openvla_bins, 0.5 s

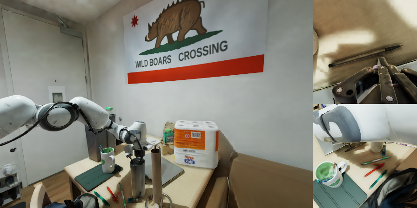R -115 464 853, -2 100 6, -33 -6 94, 0. Camera 575, -2 -99 -11

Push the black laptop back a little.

110 102 111 126 121 125 1
